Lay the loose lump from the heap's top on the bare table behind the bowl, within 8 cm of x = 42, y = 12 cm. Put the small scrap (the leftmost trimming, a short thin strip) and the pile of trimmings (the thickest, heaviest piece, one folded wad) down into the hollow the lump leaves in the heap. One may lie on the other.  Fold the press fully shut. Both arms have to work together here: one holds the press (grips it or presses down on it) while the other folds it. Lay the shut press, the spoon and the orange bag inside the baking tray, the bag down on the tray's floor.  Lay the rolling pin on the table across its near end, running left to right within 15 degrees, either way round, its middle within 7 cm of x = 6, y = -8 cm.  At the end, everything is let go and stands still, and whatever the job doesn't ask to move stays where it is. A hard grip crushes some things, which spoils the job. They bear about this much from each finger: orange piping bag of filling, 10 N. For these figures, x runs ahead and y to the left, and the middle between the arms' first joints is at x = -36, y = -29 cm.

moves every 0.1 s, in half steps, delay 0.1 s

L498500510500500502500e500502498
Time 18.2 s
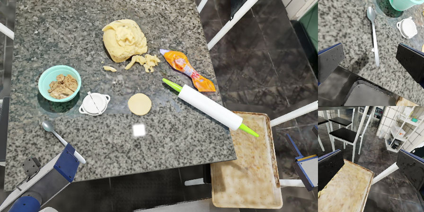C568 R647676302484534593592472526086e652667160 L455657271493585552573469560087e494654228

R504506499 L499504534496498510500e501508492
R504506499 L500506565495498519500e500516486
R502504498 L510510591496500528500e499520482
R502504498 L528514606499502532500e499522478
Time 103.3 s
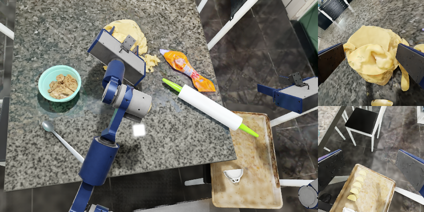C568 R616662339474576559592500540084e634658249 L492656367504554584581547466085e479646238

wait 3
L500500498500502500495
L501502496500500500495
L501504496
L503502496
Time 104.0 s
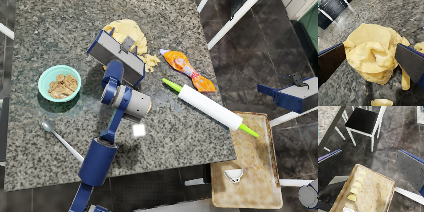C568 R616662339474576559592500540084e634658249 L492656366504554584581547466082e478646237

hold
L500500498500502500495
L500498498500502500495
L502498500500500500492
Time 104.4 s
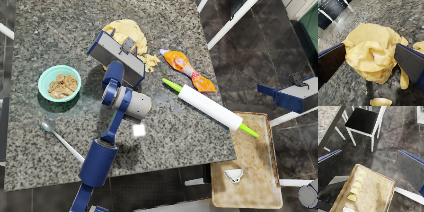C568 R616662339474576559592500540084e634658249 L492657366504554584581547465079e478647237

L500500500500500500492
L500500500500500500492
L500500500500500500492
L500498500500500500492
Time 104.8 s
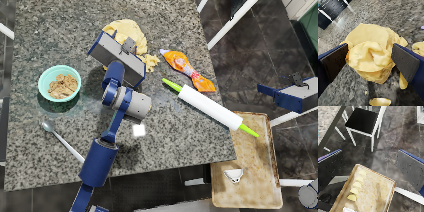C568 R616662339474576559592500540084e634658249 L493657366505554584581547465068e479647237

L500500500500500500492
L500500500500500500492
L500500500500500500492
L500500500500500500492
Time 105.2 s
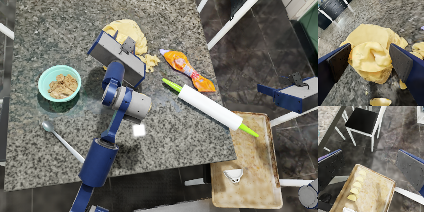C568 R616662339474576559592500540084e634658249 L493656366505554584581547465059e479647237

L500500500500500500492
L500500500500500500492
L500500500500500500495
L500500500500500500495
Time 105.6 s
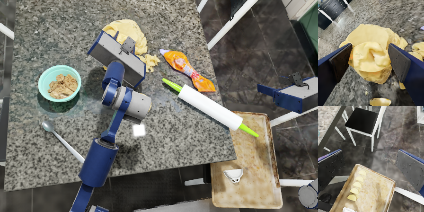C568 R616662339474576559592500540084e634658249 L493656366505554584581547465056e479647237

L500500500500500500506
hold
hold
hold
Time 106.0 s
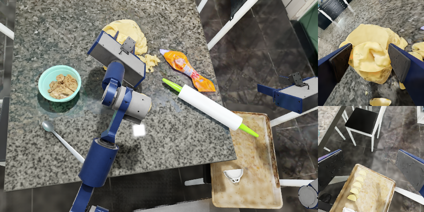C568 R616662339474576559592500540084e634658249 L493656366505554584581547465056e479647237

L498496500
L498492498
L500490498
L500492498
L500490500
L500490500
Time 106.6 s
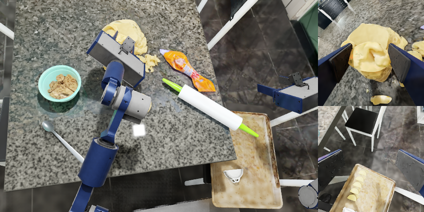C568 R616662339474576559592500540084e634658249 L492655365504555583581547465056e478646237

L500494500
hold
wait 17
L501488496
L501476494
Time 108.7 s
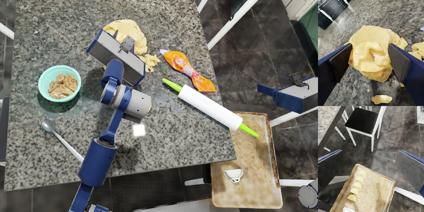C568 R616662339474576559592500540084e634658249 L492654365504555583581547465056e478646238

L499476494
L499476496
L488488496499496496500
L476496498499494494500
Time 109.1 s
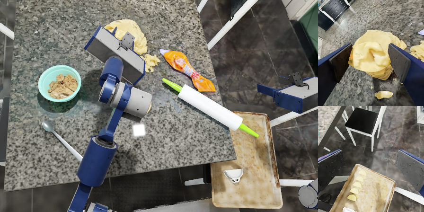C568 R616662339474576559592500540084e634658249 L492649364504555584582546466056e478645239

L474500498499494494500
L474500498499494492500
L474502498499494492500
L474502498499494494500
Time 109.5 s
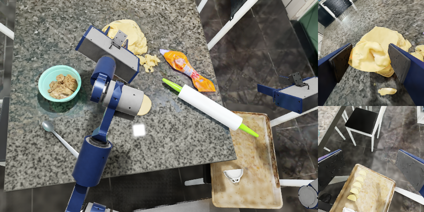C568 R616662339474576559592500540084e634658249 L486649364503555583585542469056e477645239

L474500498499492494500
L472500498499492492500
L472500498499494492500
L474500498499494494500
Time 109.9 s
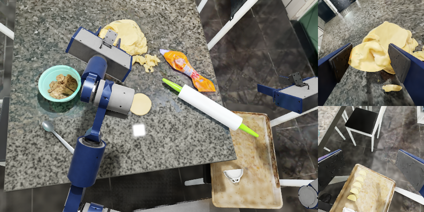C568 R616662339474576559592500540084e634658249 L481649363502556583589537473056e476645238

L474500498499494494500
L474500498499494492500
L474502500499492494500
L475506504499492494500
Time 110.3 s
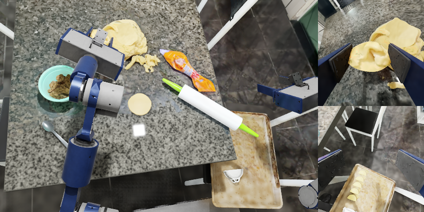C568 R616662339474576559592500540084e634658249 L475649363501556583592531478056e474645238

L475508506501492494500
L475508504501492496500
L475510504501494496500
L475510506501494496500
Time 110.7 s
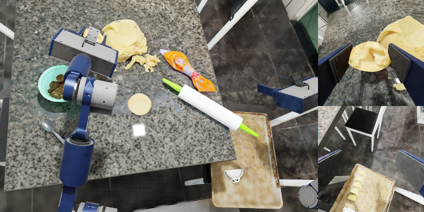C568 R616662339474576559592500540084e634658249 L470650364499555583595528483056e474645238

L475508506501492496500
L477510507501492496500
L477510507501492496500
L475508506501492494500
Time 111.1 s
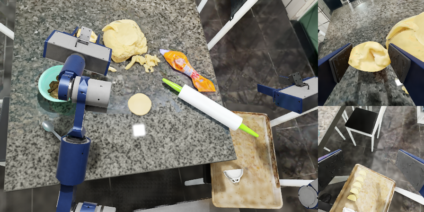C568 R616662339474576559592500540084e634658249 L464652365496555583596525489056e473645238

L475508506501492494500
L475508506499492496500
L475510506499492496500
L475508506501494496500
